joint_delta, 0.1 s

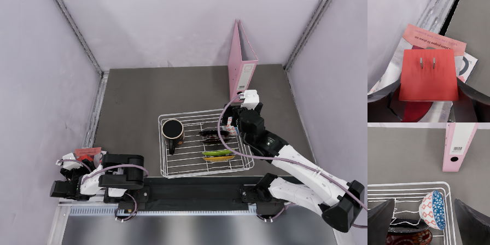R joints 42 52 43 -9 37 13, 288 -172 261, 96 7 -27, 6 -100 -4, 88. L joints 93 59 12 -1 63 41, 124 504 70, 87 36 -35, 40 -92 4, 60. Camera -154 16 964, 48 3 -88, 0 -100 -3

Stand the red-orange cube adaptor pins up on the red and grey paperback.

L500544467595536513458
